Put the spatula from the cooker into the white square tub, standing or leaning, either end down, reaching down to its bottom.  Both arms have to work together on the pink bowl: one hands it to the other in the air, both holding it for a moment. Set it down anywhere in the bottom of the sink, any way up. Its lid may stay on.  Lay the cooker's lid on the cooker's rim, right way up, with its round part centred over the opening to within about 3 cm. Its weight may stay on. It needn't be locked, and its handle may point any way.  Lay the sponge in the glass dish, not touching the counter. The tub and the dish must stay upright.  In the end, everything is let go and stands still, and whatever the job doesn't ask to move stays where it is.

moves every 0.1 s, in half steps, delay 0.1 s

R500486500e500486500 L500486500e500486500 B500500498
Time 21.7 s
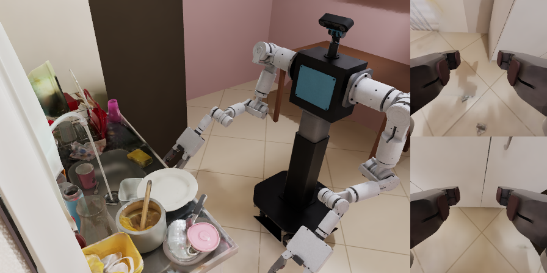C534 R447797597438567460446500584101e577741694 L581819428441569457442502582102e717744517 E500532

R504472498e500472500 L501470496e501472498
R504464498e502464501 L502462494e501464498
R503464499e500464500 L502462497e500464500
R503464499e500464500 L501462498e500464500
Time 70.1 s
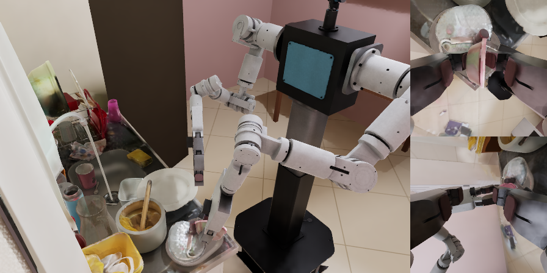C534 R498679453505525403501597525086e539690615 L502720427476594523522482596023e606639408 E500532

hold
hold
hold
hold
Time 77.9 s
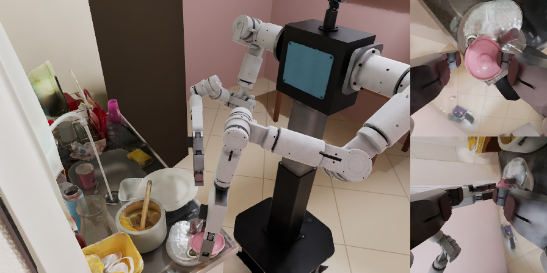C534 R498679453505525403501597525086e539689615 L502720413482598502511500599101e601631410 E500532

L498518503
L499516504
L499508504
hold
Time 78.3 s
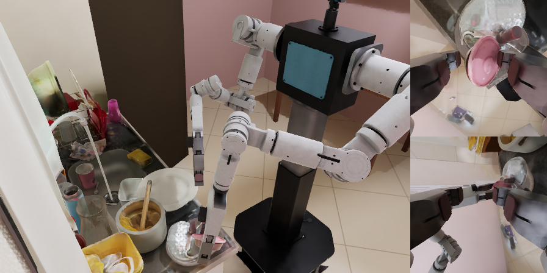C534 R498679453505525403501597525086e539689615 L501723413482598502511500599101e601632410 E500532

L500500507500500500486
L501500513500500500486
L502500516500500500489
L502500518500500500486
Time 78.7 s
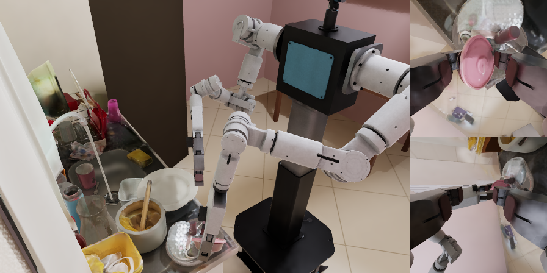C534 R498679453505525403501597525086e539689615 L502724415482598502511500599076e601633411 E500532

L502500518500500500493
L502500516500500500486
L501500510500500500460
L501500503500500500460
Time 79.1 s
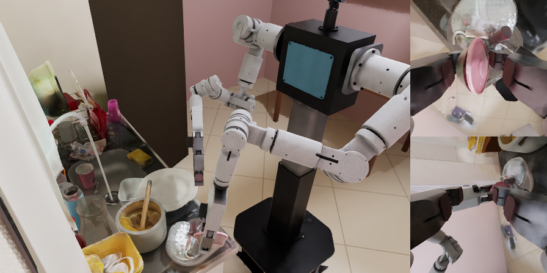C534 R498679453505525403501597525086e539689615 L502724418482598502511500599044e601634412 E500532

L500498500500500500485
hold
hold
hold
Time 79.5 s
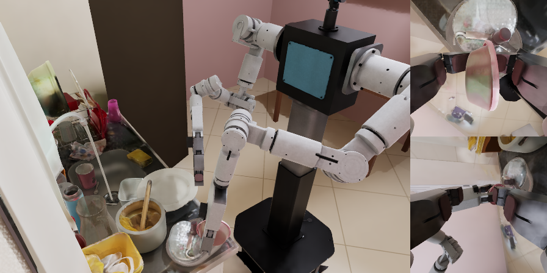C534 R498679453505525403501597525086e539689615 L502724418482598502511500599004e601634412 E500532

hold
hold
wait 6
L497476501
L493454503
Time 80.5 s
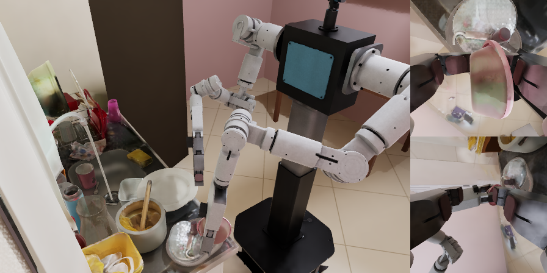C534 R498679453505525403501597525086e539689615 L502724419483598502511500599004e601634412 E500532

L488436504503498502500
L487426505505496503500
L485436504519488508500
L484448506532480514500
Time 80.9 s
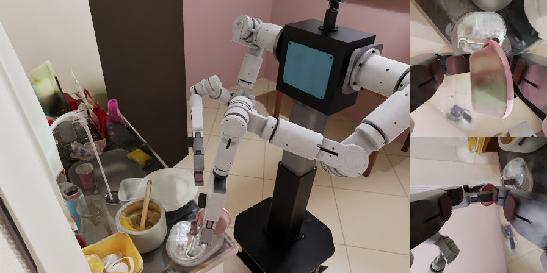C534 R498679453505525403501597525086e539689615 L500712421481598506509496600004e600629411 E500532

L487466501535474516500
L486476500537472517500
L490486501539472517500
L492486502539472517500
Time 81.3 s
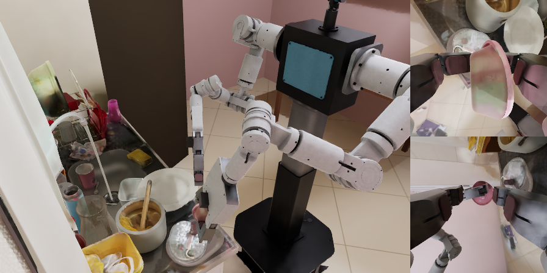C534 R497679453505525403501597525086e539689615 L496703422466591526493470595004e608636404 E500532

L492486502538472516500e553572497
L491486503538474516500e552574508
L489486505539474517500
L492488504539472517500
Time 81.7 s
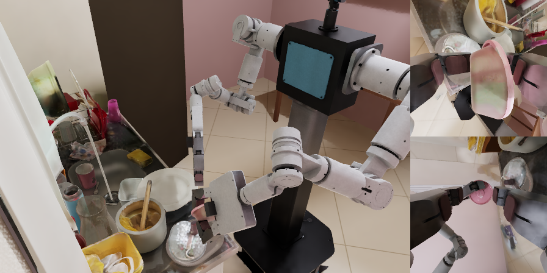C534 R498679453505525403501597525086e539689615 L494699423449576541480443580004e619651403 E500532

L493488503540472515500
L492488504540472515500
L489488505538472516500
L491490506538474516500
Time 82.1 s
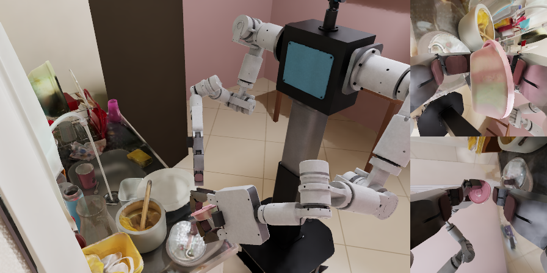C534 R498679453505525403501597525086e539689615 L491696423432555548474421555004e631667410 E500532

L492490509539474517500
L493488507539472517500
L492488509540472515500
L492488509540474515500
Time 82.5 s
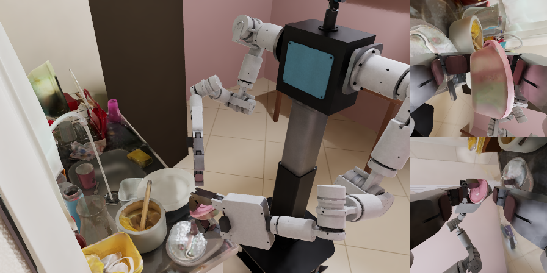C534 R498679452505525403501597525086e539689615 L489693424417532545477406525004e641680425 E500532

L492488509538474516500
L490488508538472516500
L490488508538474516500
L492488509536476515500e538518583
